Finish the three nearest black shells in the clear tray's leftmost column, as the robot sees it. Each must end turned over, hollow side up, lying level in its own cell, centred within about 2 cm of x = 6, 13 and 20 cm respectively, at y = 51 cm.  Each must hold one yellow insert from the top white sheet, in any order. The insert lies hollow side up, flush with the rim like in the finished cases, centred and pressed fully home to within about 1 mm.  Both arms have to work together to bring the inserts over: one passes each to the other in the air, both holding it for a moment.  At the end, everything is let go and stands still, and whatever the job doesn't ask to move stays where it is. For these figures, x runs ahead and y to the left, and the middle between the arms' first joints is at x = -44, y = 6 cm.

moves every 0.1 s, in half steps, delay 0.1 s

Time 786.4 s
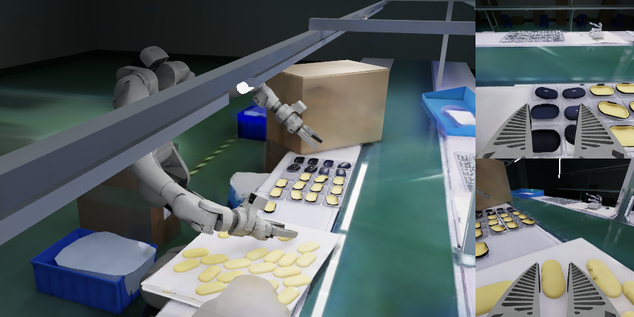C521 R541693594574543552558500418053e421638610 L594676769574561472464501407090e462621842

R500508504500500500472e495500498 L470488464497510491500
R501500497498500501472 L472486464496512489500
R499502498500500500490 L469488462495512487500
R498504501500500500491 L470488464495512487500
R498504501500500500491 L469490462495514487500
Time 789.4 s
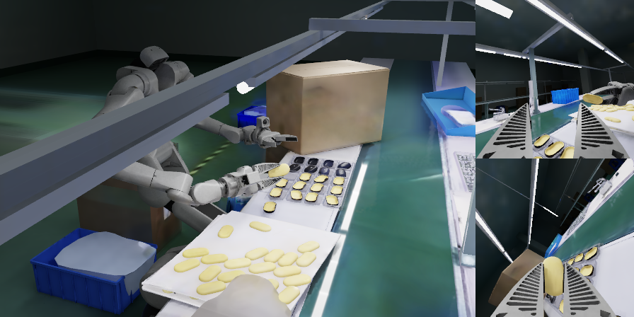C521 R538661649581498559529588462035e388638609 L549654716539481410410511458090e446648831

R494480558538496511490 L478472470483512489500e519536459
R494480560538496511490 L478474470484512491500
R492482560540494511490e496540529 L476476468485512493500
R491478563540492511490e499542532 L477474468485510493500
R492476565541492513490 L477472468485510493500
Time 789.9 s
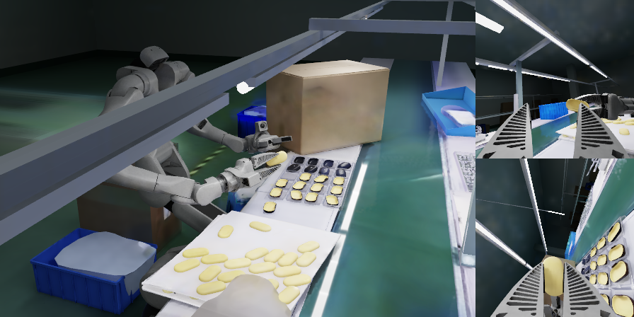C521 R536654664579484559520598499035e388645614 L540650706526466409406513469090e451656822

R493472567538492511490 L476472470485510493500
R492474565536492510490 L480472473485510495500
R494484543522494507490 L489478483490506497500
R496486536517494505490 L493480486494504496500
R496482536519496506490 L491482486494504496500
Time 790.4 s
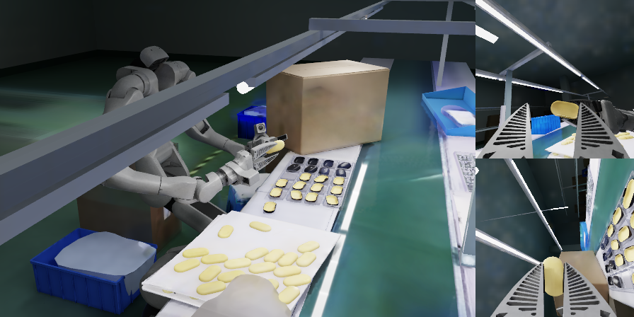C521 R535649676578476558513596523035e388650618 L535646700518458411404513475090e454660815

R496480536517496506490 L491484486493502498500
R497486527513496506490 L492486490493502498500
R499490520510498505490 L495486491
R500492517508498504490e498510511 L498486494
R500496513505498502490 L496488495497502499500
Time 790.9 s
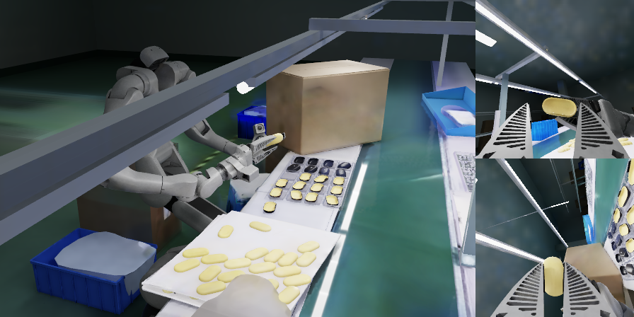C521 R535645684577472558507593535035e388653620 L533643697515454412404513476090e455662813

R499492509505500502490 L496492495
R499492509 L499494496
R500494506503500503490 L499494496497502499500
R501496504 L498492494
R501496504503500503490 L499492496
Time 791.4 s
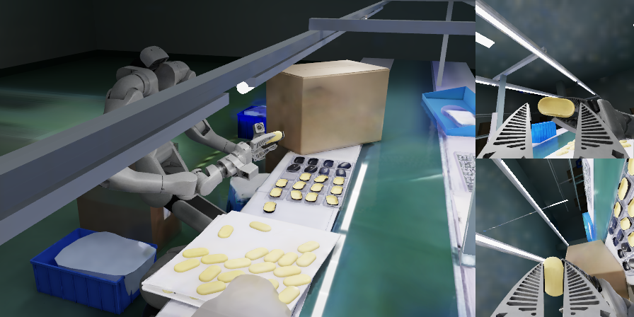C521 R534643687577472558505592538035e388653621 L532642696513454412403514478090e455662812

R503496501 L499494498
L499494498
R503500497 L500496500
R503502497
R503500497
hold
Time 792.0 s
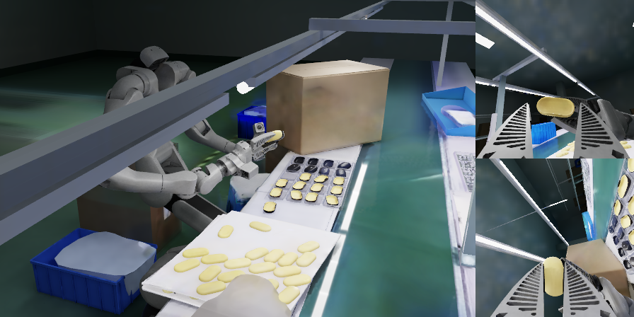C521 R534643687577472557504592539035e387653621 L532642696513453413403514478090e456662811

hold
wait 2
L502494489501502491500
L501490480503502484500
L502494482503500486500
L501496485502500493500
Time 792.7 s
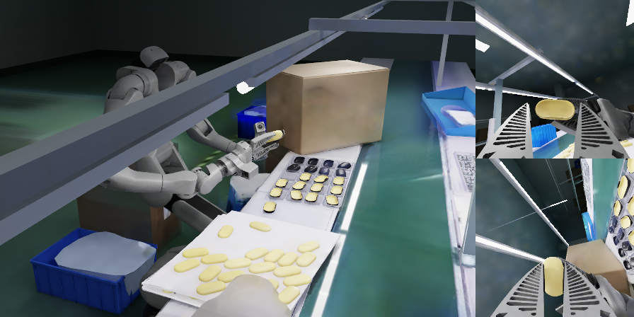C521 R534643687577472557504592539035e387653622 L532640694510453412404520479090e458662810

L501500485502502495500
L501500487e520494497
L500500487500500496500
L504500494
L504500492
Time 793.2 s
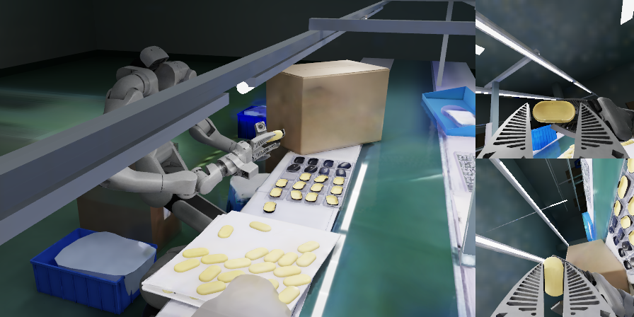C521 R534643687577472557504592539035e387653622 L532639691507453412405524479090e462662808

L500502489
L500502489
L501502491e510494503
L500504494e510494505
L503502501502500499477
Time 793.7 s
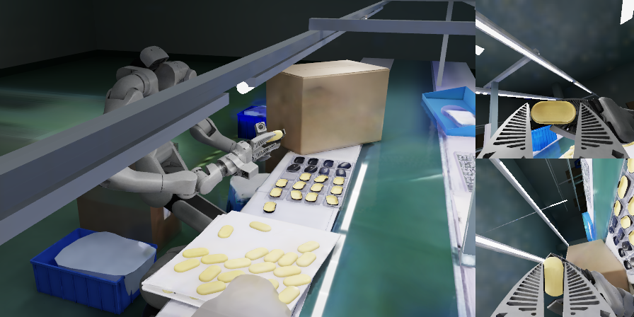C521 R534643687577472557504592539035e387653622 L532639688507453412405524480090e463662808

L503502503502500499477
L503502501502500499488
L503502501500500500488
L500502500500500500488
L502500499
L501500502
L500502500
hold
R499500498500500500520
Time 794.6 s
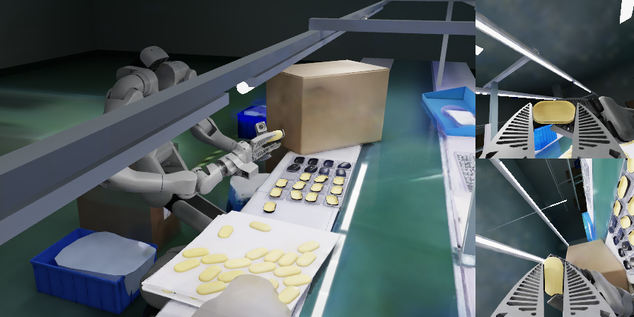C521 R534643687577472557504592539035e387653622 L532639689507453412405525480080e464661808

R499502498500500500520
R502502493500500500513
R503504490
R502508478497502497500 L500498513
R503510463494506496500 L501496525
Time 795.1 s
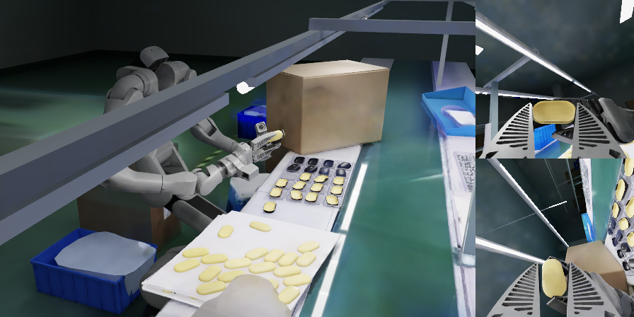C521 R535644685578473557504592539053e387653621 L532639689507453412405525480080e464661808

R502516452485514493500 L507500542
R498522449475522490500 L512506549
R495526451472526493500 L522516554507496502490
R492526454473526495500 L529520555512490504490
R489526459471526498500e452484503 L531524555515488507490
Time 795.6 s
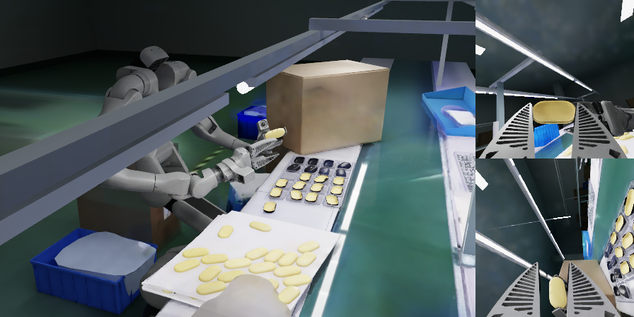C521 R535647672585476548516597520053e381650620 L536640700509455411406525478080e463658814

R489526459470526498500 L530528553518486508490e480462561
R489530464471524502500 L529530551519484510490
R491528463471524502500 L529532549521484509490
R489524464469524503500 L527538545521484511490
R489524464470524505500 L529538545522482513490
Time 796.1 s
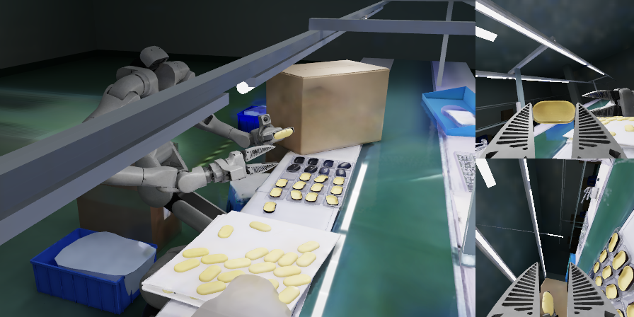C521 R533652660594486531519597486053e370645620 L547645716528471408409523466080e456647830

R489522466470522505500 L529540543523482515490
R489520464468522505500 L527542543523480515490
R491518463469522507500e478496510 L526544542523480517490
R491518463469522507500e481502513 L525546540522480520490
R489520464471522508500 L525548540523478521490
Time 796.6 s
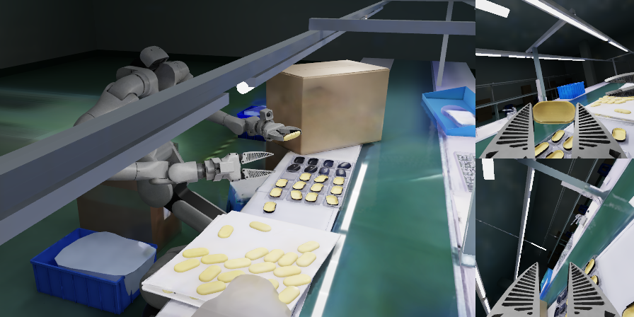C521 R532656652599497516510590458053e365642620 L557651727546490412414519453080e449635840

R489518466472522510500 L526548542521478522490
R489516466470520511500 L525548540519478523490
R491514465470520511500 L528544541517476524490
R491514465469518514500 L528544541516476526490
R493508464469518514500 L528546541516476526490
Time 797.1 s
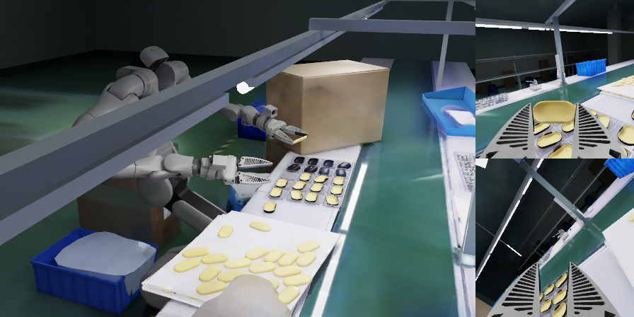C521 R529662641599510494489573432053e364642621 L568660741566516427425513435080e443623847

R493510464469518516500e508510504 L529542538515476524490
R494514466470516517500e510514505 L531536538513476525490
R493514464473516519500 L535532538513476525490
R494514462472516521500 L537528537513476523490
R491520465472514521500 L538522535510478522490e538492492
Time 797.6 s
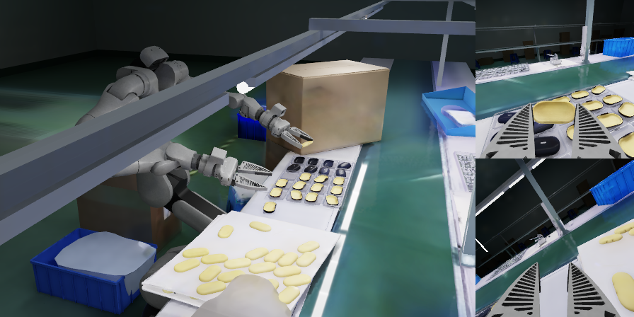C521 R526666632595521476468551420053e366644621 L578669751575537445439507421080e446617848

R487524464472512521500 L541520536509478520490
R486528462473512525500e518526515 L544520537509478520490
R487526460474512527500e519542529 L544522539507478519490
R486530456476512528500 L543526542506480517490
R486532452476512528500 L540530545506482517490
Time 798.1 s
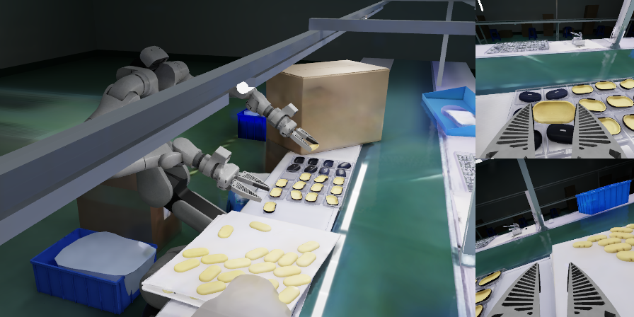C521 R523673619584533457449518416053e372652627 L589678763575556465457501410079e458614845

R481548460484510527500e521592631 L537530542505484513490e539504484
R483550470491508522500e525558597 L532524535505486509490e529516485
R488540479492506518500 L524518525501490508490
R496520489495504508500 L516504513500494504490
R500512489e504514539 L510508511
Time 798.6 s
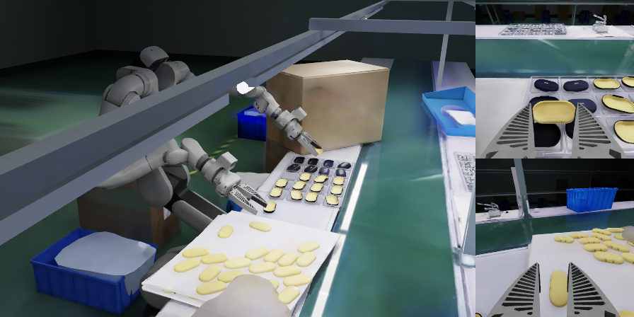C521 R519682612574542448442500418053e375666647 L595684771573564475467500405079e465615842

R498518490e498514546 L508518510e500522496
R494528496 L509518512e499526496
R494522496 L505516507
R497514492e499510537 L503512508
R498510494e503512548 L503510508
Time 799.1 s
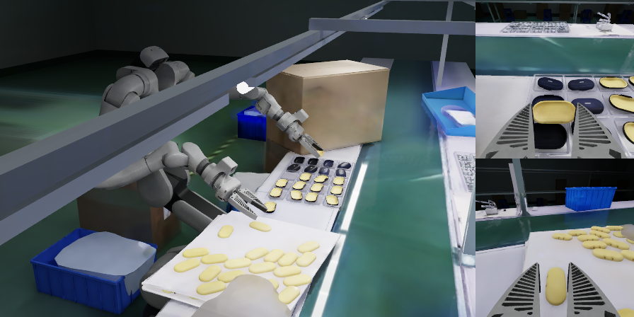C521 R519685610574541447442500418053e375668653 L597688773573564475468500405079e466617842

R496518501 L504510505
R497514497 L504510505
R496512495e502506529 L505506507
R498508494e503508537 L504506505e500514496
R496512501 L501506502e500514496
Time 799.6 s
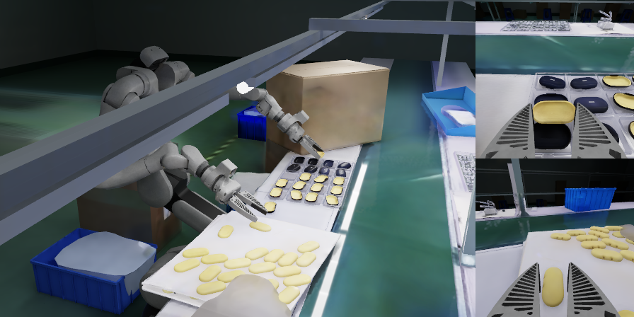C521 R519687609574541447442500419053e375669660 L598690775573564475468500405079e466618841

R498506501 L500504500
hold
hold
L498504501
L496504501
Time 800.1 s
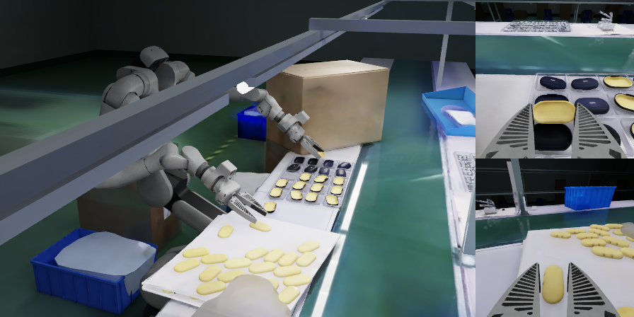C521 R518688609574542447442500419053e375670663 L598690775573564475468500405079e466619841

hold
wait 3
R503512501501502502500 L519488493501500502490
R504522500 L538478488
R504524499500504500500 L552474491503498501490
R504522499e504504535 L553486493503498501490
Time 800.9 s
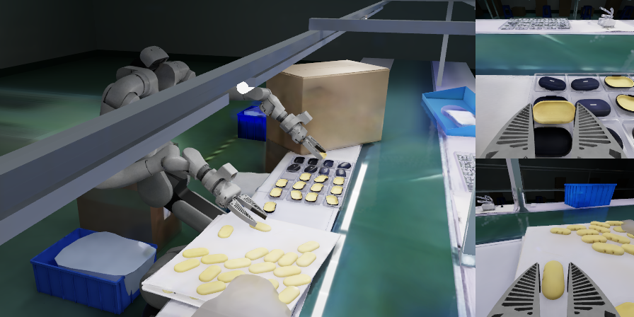C521 R518692609573543446441499419053e375670664 L601691773571566476467501406079e470618839

R503516501e505504537 L543496495
R500516504 L535506498500500500490
R498510501501502502473 L518522498
R500502500500502500473 L513520501e501522491
R500500500500500500489 L504518500e496522495
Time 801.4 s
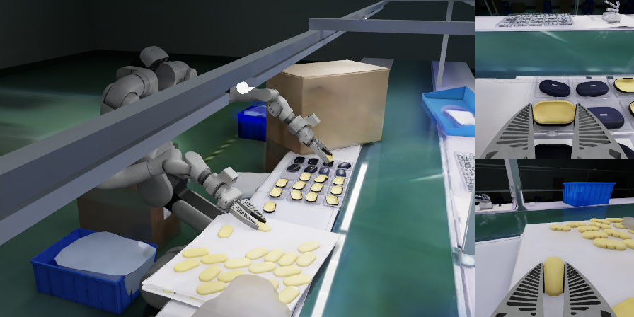C521 R519695609572543445440499420036e376670669 L608694773570568477467502406079e477619835

R500500500500500500491e502500516 L501514497
R500500500500500500491e503502520 L500508500498498501514
R498502501502500499491 L500504500498498501509
R498498501 L500502500500500500505
R500494500
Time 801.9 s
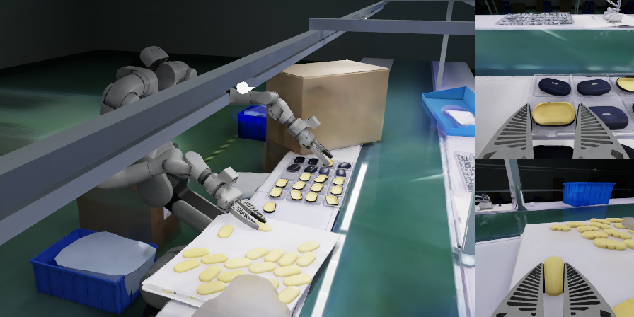C521 R519695609572543446440499420035e377671671 L609697772570568477467501405088e477622834

R500490500 L501490502
R500488500 L501478502
R500484500e509502520 L500478500
R502480499e512502521 L499486496
R504478505 L499492496495500493473
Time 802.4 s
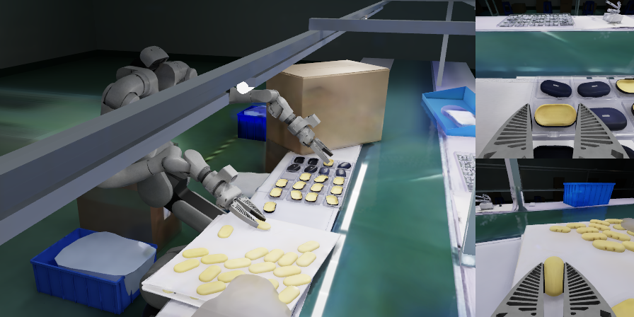C521 R518693610572543446440499420035e377671672 L609694773570568477467502405087e476621835

R504474505 L497498497493500488473
R504474505 L493518498497500492473
R505474509 L492524496500502500484
R504476511 L499518496500502500493
R504478511e517502528 L503516501
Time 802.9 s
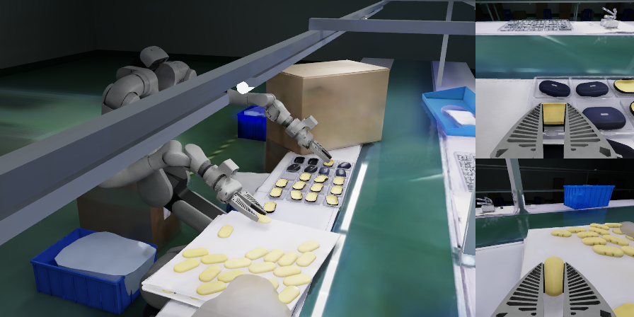C521 R519687612572543446440499420035e380671674 L608696773573564475467501406041e474622836

R503480509e517502530 L502514499
R507482512 L502514499
R506482511 L502512499
R505482507 L500512500
R504484505 L502506499
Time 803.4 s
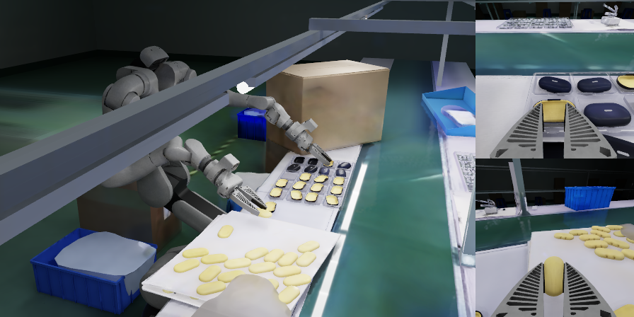C521 R520684614572543446441499420035e382672678 L608699773573563475467501406041e474624836

R502486506e513500523 L502504499
R501488504e512498526 L500504500
R503492508 L500504500
R504494505 L500496500
R503496501 L500490500
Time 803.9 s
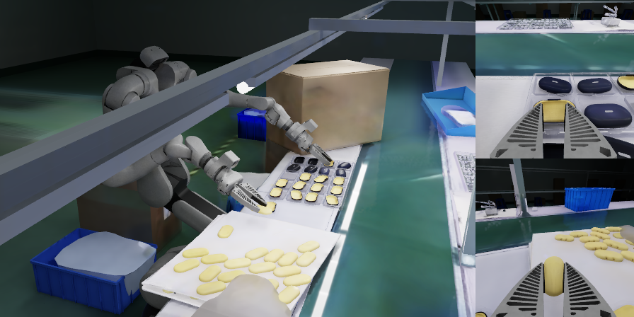C521 R520682615572543446440499420035e384672681 L609699773574563475467501406041e474623836

R502496499 L497478499
R502496499 L496468495
R502496499 L493470494500500500518
L492476495500500500518
Re503498514 L490480495498500501509
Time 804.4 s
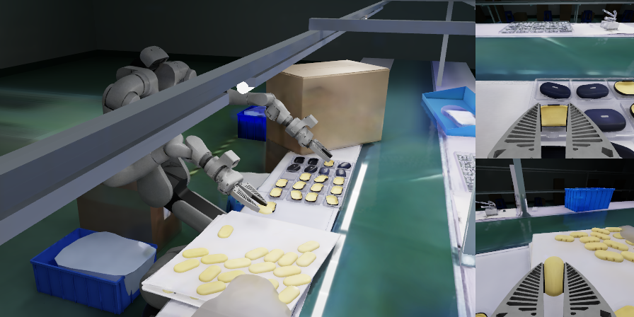C521 R520682615572543446440499420035e385672681 L608693773574563475467501405053e473622836

Re503498514 L490484495
L492490496501500502518
L494492496501500502518
L495488493500502500510
L495484493
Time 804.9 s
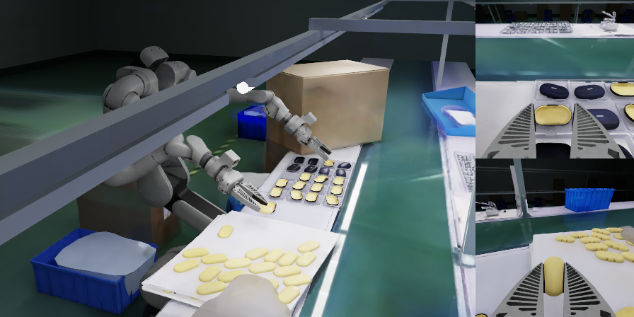C521 R520681615572543446440499420035e385671683 L607690772574563476468501405075e472621837

L493488494
L494494496
L495496498
L497498497
L497500497
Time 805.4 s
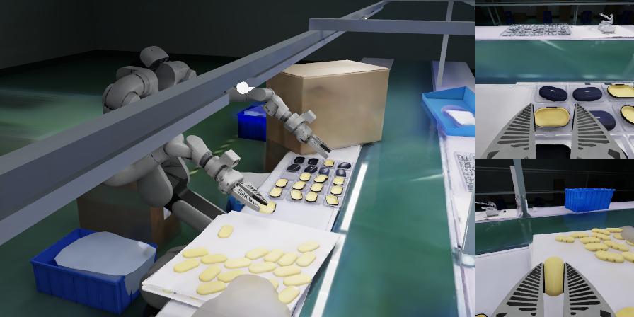C521 R520681615572543446440499420035e385671683 L606688772574563475467501406075e472620838

L497500497
L497500497
hold
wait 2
R502488510500496496490 L492490490
R503476520501494491490 L485480482
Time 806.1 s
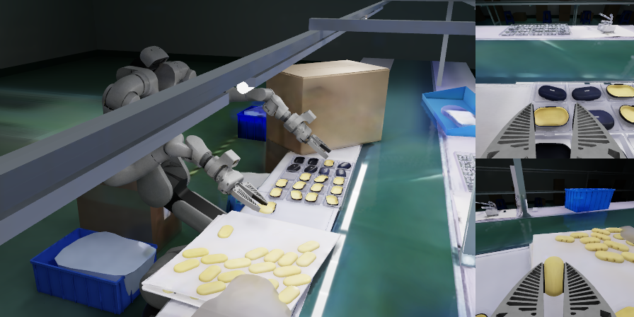C521 R520681616573542446441499419035e384671683 L606688771573563475467501406075e471620838

R509468535510490481490 L472476470499504496500
R512464551517488472490 L462476461497510491500
R507468548519490472490 L455484453496514489500
R507474548524488472490 L453488453497516486500
R507476542526486471490 L450486452494518485507
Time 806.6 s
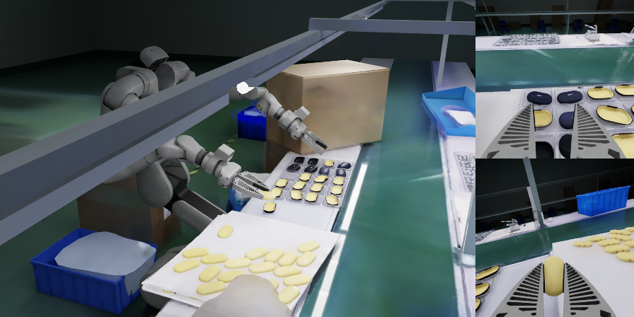C521 R523673628585533459451520415035e375669685 L598680763576557468460502408075e466620841

R504478541526486473490 L449488453492518484507
R504482539528486477490 L449488453492518484500
R505482537528486477490 L450486452491520482500
R505482532528486479490 L450484452491522480500
R505484530531486480490 L451484454489522481500
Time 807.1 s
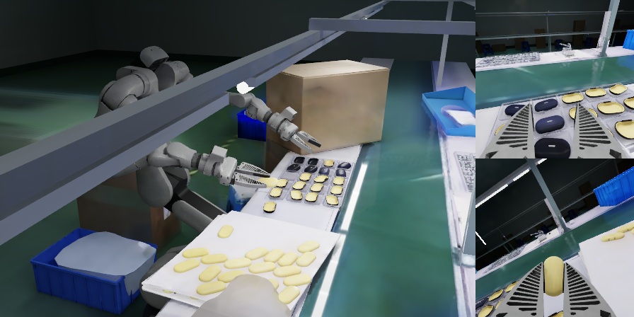C521 R526667640596520479472550418035e367665689 L586674750577542452445504416081e454623844

R507484530532484482490 L453480453489522481500
R506484528530484483490 L454478455489522481500
R507486531531482484490 L456478456487522481500
R507486531531482486490 L459474458484522480500
R509484531532482488490 L459472458484522478507
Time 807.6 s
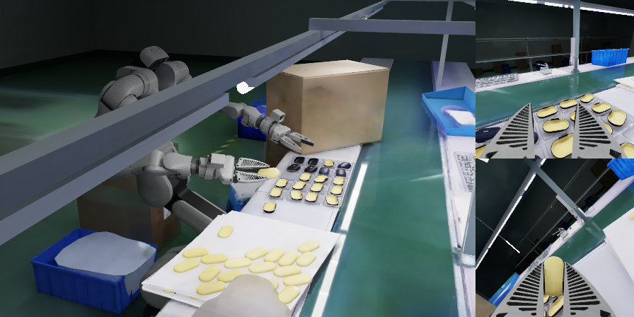C521 R527663651600506501496577436035e369666689 L573667736569520431428507430081e447629844

R509482531532480488490 L459472458484522478507
R511482530531478491490 L461468457482522479500
R511482530531478493490 L461468459480522480500
R511480530531478493490 L461466459480522482500
R508480529531478493490 L463464458480520482500
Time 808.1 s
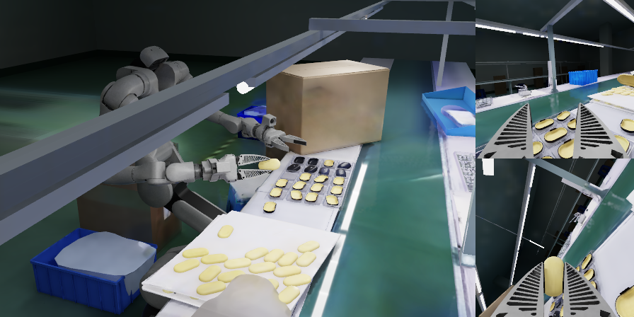C521 R529659659598496519511591460035e375669685 L561662725556500417418508444087e446637840

R509480531530478495490 L463466456480520482500
R511480530531478497490 L461466457480520482500
R510482528530478500490 L461464457481520484500
R510484528530476500490 L460466455479520484500
R511482530530476502490 L463464456478518487500e517548449
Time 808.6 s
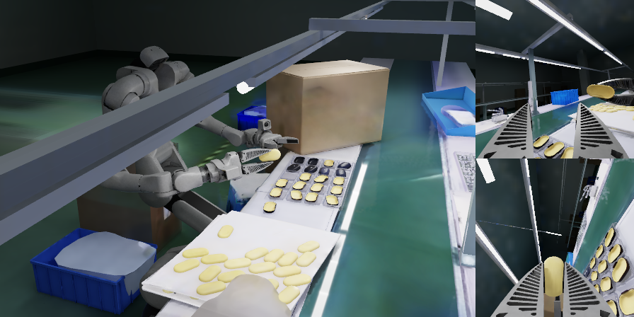C521 R530654669592485536520598492035e384672678 L549656714538479410409511459087e451648831

R514482531529476504490 L463462458479516489500
R513480536529474504490 L461462457479516491500
R512480534527476503490 L463464458482514492500
R509488520514486503490 L480474473489508493500
R508488516512486504490e512500468 L482478479490508495500
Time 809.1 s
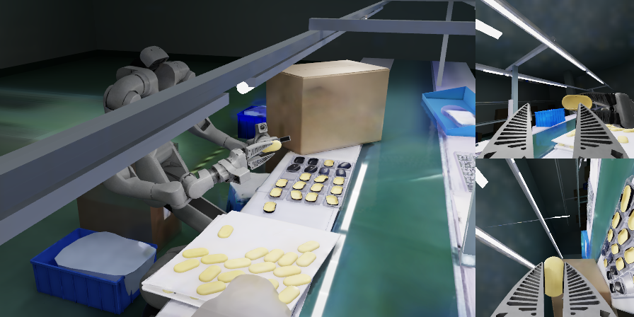C521 R532649678583476550515596522035e394673671 L539648703522462410405513471087e455657819

R508484521514484503490e510500464 L477478479490508495500
R511490513512488504490 L479480478492506495500
R510490509510492505490 L485484482492506496500
R511484519514490508490 L480480480492506496500
R512478527517488511490 L475472473490506497500
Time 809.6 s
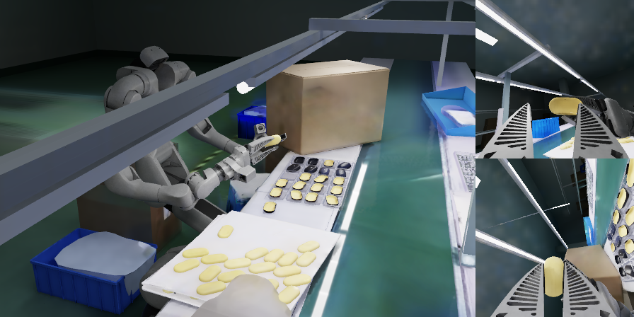C521 R533644685577471557508593536035e396673666 L534644698516455412404513476087e457659815

R511486513509492507490 L480480482495506498500
R508496499 L491488493
R506500493 L497494499
R505502496
R505500496
